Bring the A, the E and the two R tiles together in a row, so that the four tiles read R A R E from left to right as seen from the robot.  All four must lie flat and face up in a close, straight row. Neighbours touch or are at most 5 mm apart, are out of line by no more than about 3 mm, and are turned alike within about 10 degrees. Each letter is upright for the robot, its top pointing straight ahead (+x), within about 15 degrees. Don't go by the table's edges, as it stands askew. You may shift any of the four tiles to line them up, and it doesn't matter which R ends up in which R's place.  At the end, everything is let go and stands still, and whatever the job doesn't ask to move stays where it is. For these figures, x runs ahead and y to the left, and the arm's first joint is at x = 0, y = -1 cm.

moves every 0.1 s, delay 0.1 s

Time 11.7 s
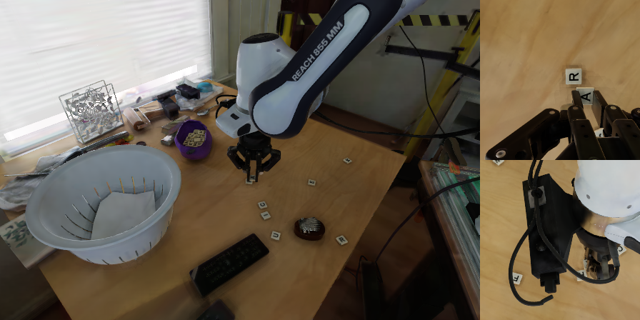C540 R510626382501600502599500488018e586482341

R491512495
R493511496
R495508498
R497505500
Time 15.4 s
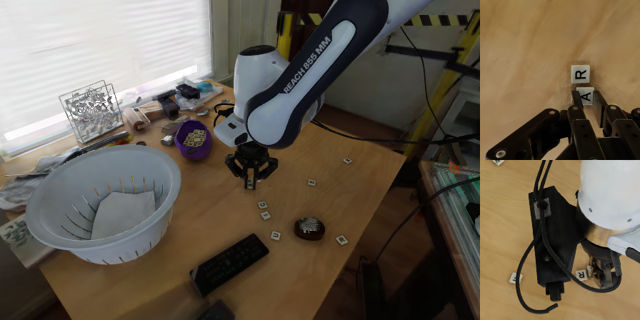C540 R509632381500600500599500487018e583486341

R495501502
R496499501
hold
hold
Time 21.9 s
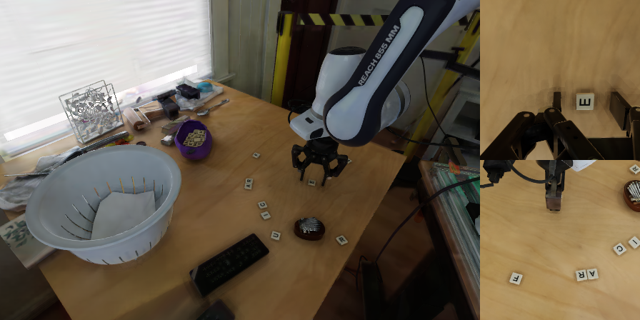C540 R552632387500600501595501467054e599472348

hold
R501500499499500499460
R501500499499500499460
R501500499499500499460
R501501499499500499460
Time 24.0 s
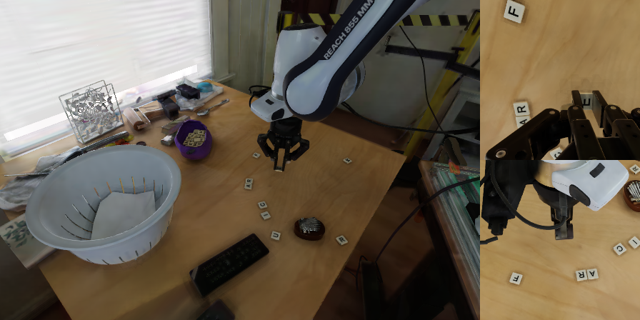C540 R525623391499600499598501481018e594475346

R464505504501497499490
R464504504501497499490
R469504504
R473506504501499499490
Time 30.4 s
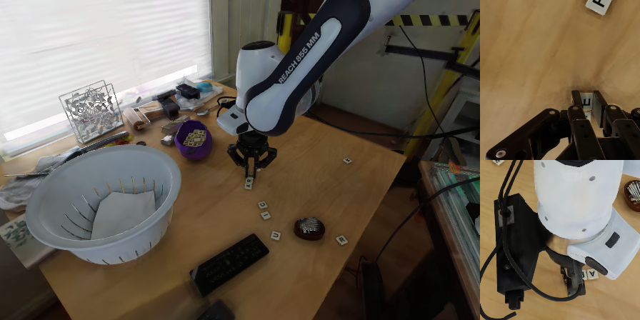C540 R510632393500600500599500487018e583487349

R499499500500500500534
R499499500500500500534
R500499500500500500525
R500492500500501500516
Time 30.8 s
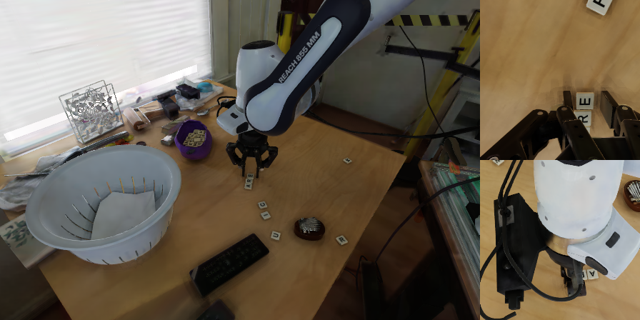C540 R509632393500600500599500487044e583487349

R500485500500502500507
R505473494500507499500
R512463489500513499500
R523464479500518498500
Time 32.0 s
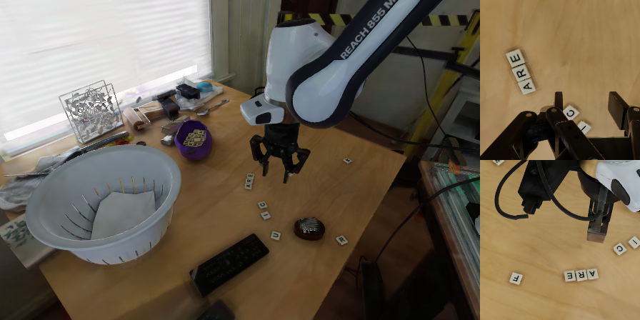C540 R527619373501600498587499450051e600471339

R533495470502519500500
R534495470502519500500
R532495472503519500500
R532495471503519501500
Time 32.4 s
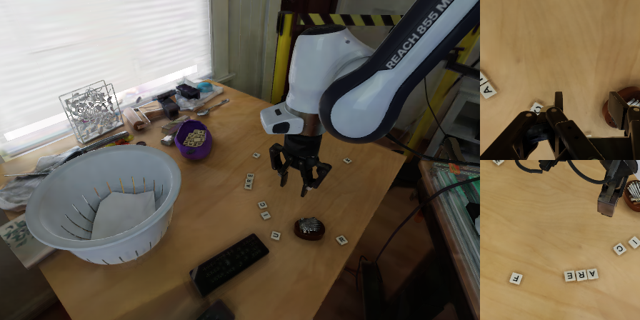C540 R536619363502600499577498436051e606467336

R532495469502519501500
R530495470502518501500
R531496470501519501500
R531497469501520502500
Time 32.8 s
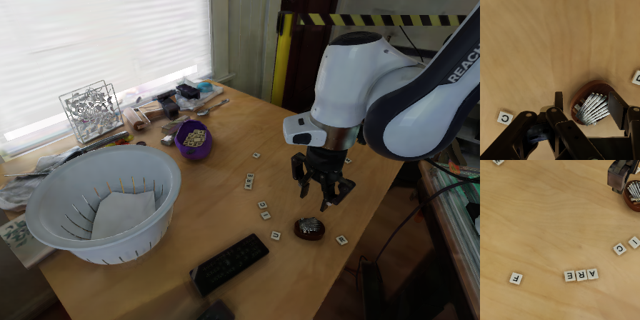C540 R546619353502600499565498424051e613463335

R529498471501519502500
R526506472501519502500
R522511476501518501500
R518515480501516501500
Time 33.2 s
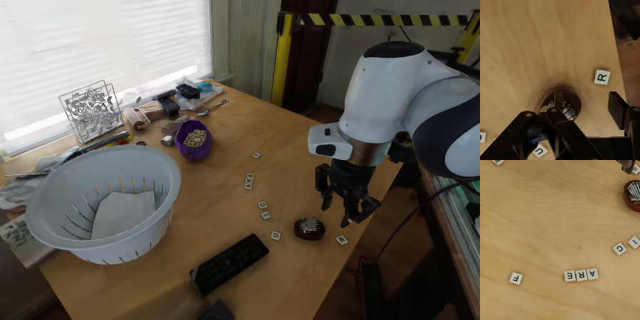C540 R556620344501600499551499414051e617462334

R510519486502513501500
R503521492502510501500
R499522498503508500500e471512489
R496519504503505500500e474512493
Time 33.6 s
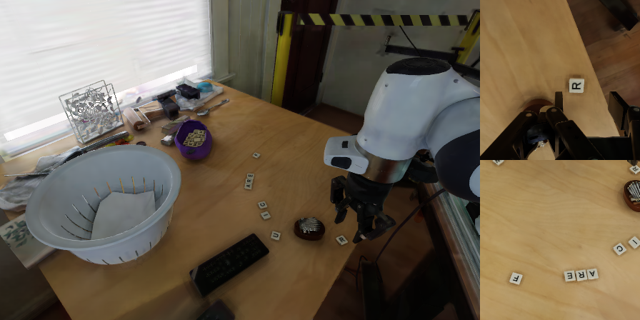C540 R560624339500600498541498409051e616462332

R495518508503503500500
R493516507502503500500
R492514505
R491513504
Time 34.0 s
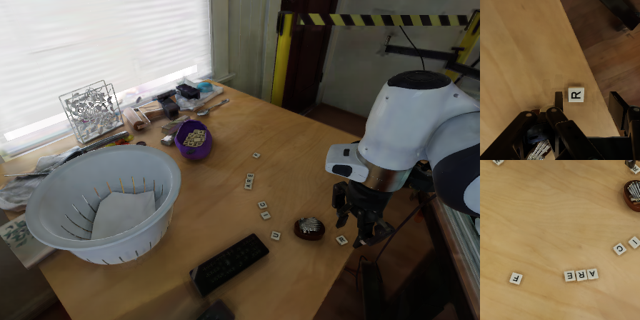C540 R561628339501600499539499408051e612464331

R490514505
R489513505
R489513505
R490512505
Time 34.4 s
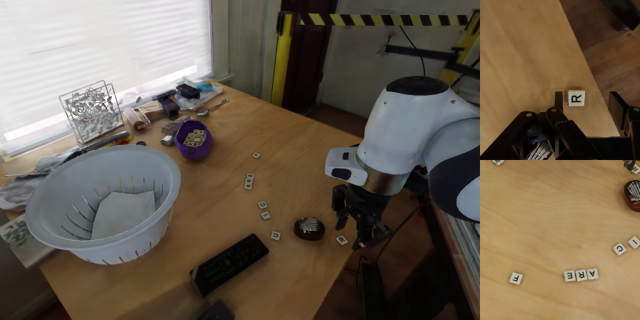C540 R561630340501600499539499408051e609465331

R490511504
R490509504
R490508504
R490507503
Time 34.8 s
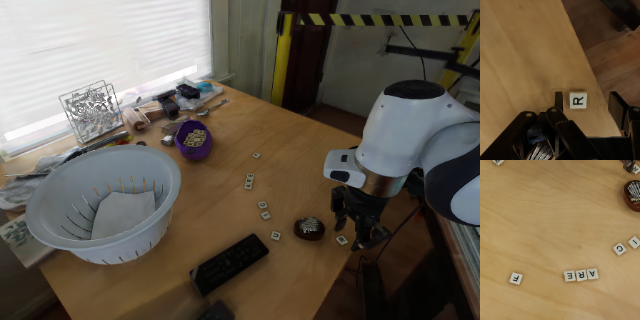C540 R561631340501600500539499408051e607466331

R491507503
R492506503
R495505503
R497503502
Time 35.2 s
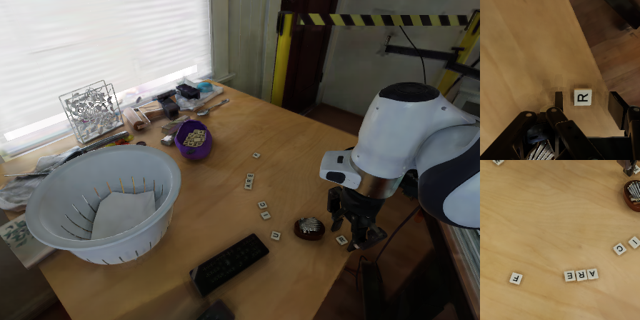C540 R559632340501600500539500408051e606467330

hold
hold
R501498499
R501498499
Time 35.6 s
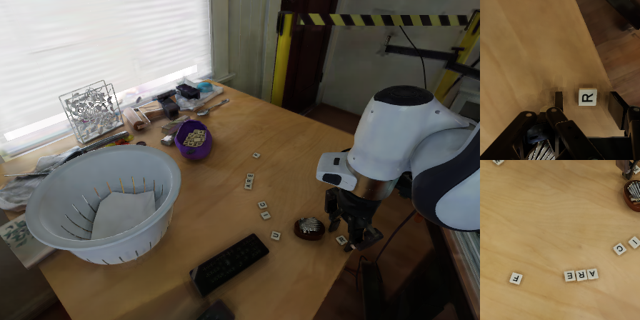C540 R558633341501600501539500408051e604468330

R501498499
R501498499
R501498499
R501498499
R501498499
R501498499
R501498499
R501498500
R501498500
R501498500
R502498500
R502499500
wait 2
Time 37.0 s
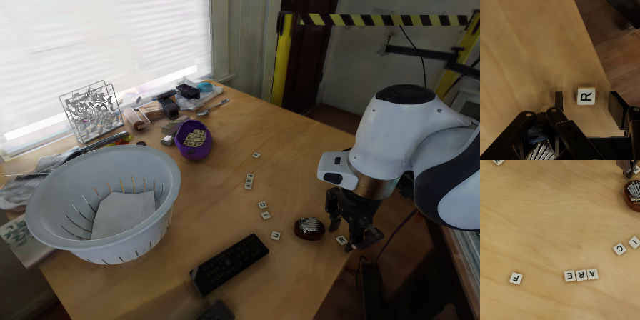C540 R559632341500600500539500408051e605468330

hold
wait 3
R500502500
R500501500500500500460
R500501500500500500460
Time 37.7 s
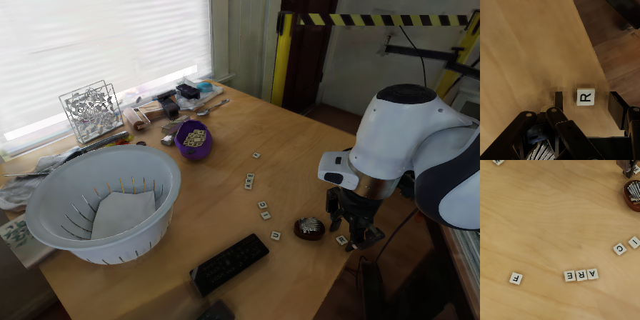C540 R559632341500600500539500408049e605467330

R500501500500500500460
R500501500500500500461
R500502500500500500471
R500502500500500500480
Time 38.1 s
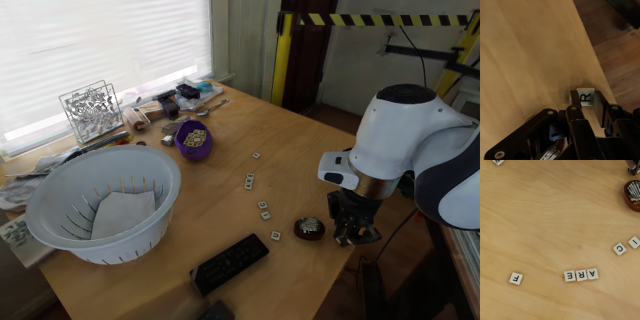C540 R559632341500600500539500408017e605467330

R499493500500499500483
R499485500500497500483
R492472505500490500483
R486460508500484499490
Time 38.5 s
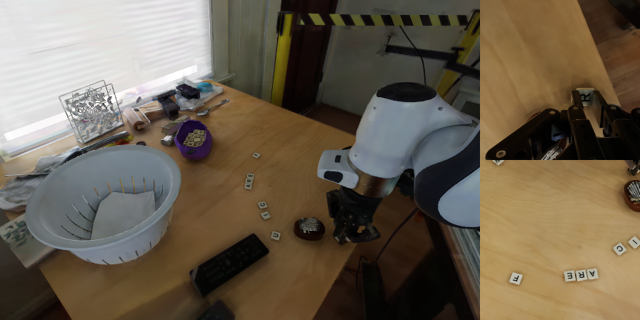C540 R557630342499600501543502410017e608466331

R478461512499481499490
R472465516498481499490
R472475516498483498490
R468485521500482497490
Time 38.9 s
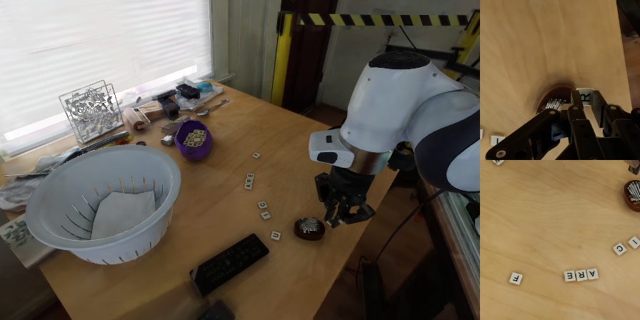C540 R550620346498600500559501419013e614463334

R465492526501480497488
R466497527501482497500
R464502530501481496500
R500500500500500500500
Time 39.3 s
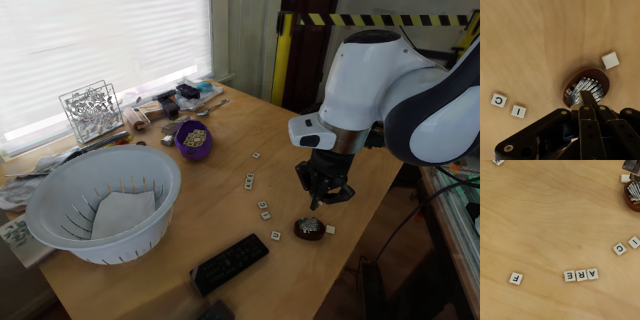C540 R541616353497600500573502432000e614463336

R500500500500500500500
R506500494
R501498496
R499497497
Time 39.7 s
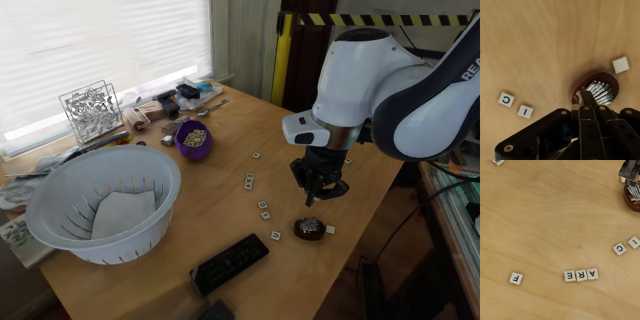C540 R541617354497600499573502432000e613463336

R499497497
R503498496500508500540
R508498494500515500540
R512499492500522500540
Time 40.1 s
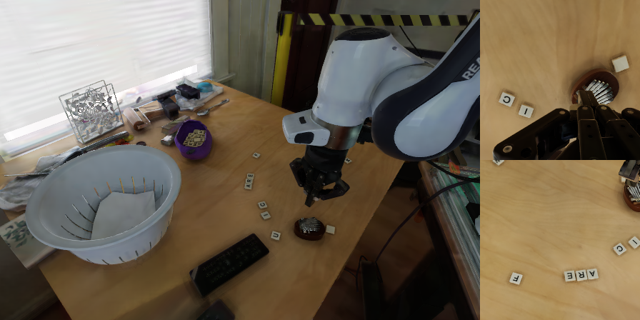C540 R541617353497600499570501429012e614463336

R515499492501525500540
R516500492501527500533
R516500493501527499525
R516501493501527499516
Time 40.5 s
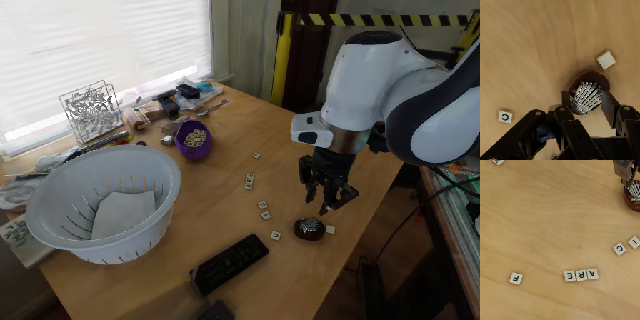C540 R545617351498600500550501414047e615462335

R515501494501527499507
R515503494501527500500
R515504494501527500500
R514506495501527500500
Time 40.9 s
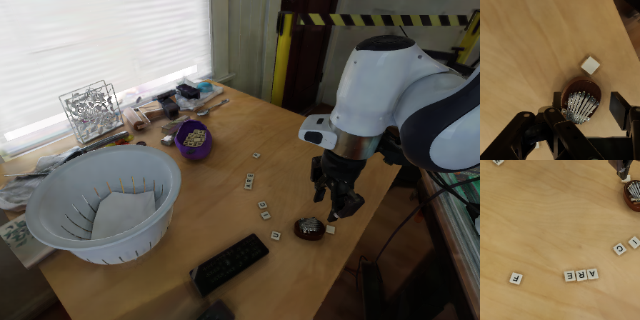C540 R550619349499600500526501403054e616462335

R513507495500528499500
R511509495500528499500
R509511496500528499500
R507514497501528500500
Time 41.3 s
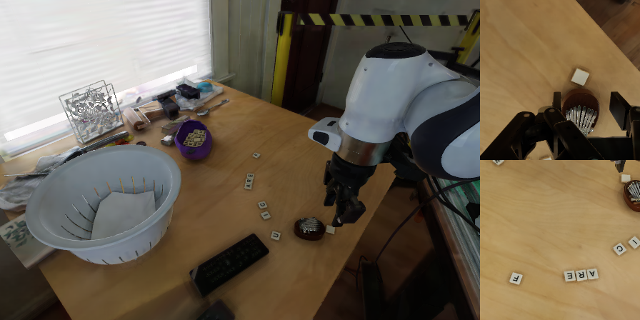C540 R554620348499600499500499400054e616462334

R505517498501528499500
R504520499502526499500
R502522500502524498500
R500519502502517498500
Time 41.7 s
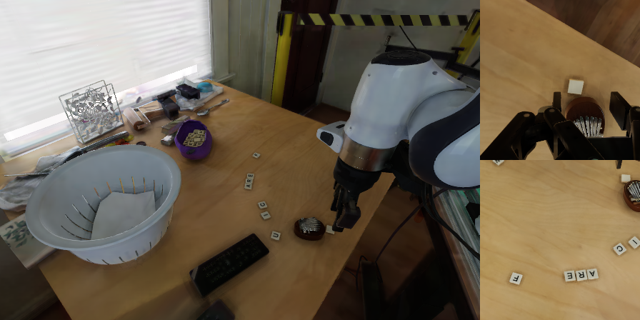C540 R556624346499600498475498403054e614463332

R498518504502511498500
R495516505502506499500
R494514505502504499500
R494514504502503499500
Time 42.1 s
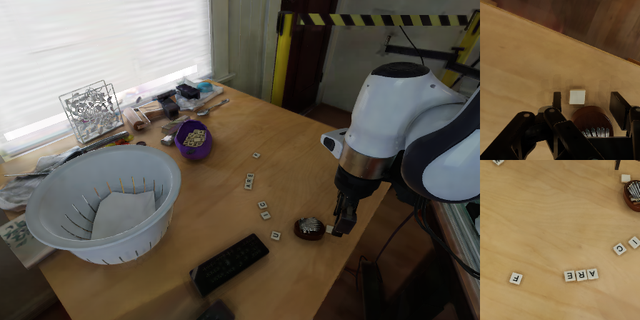C540 R557627346500600499467499406054e610465330

R495514504
R495513504
R495513504
R495512504
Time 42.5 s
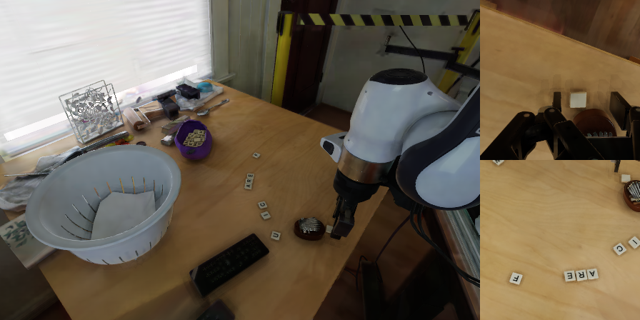C540 R557629346500600500465499406054e608466330

R494510504
R494509504
R495508504
R495507504
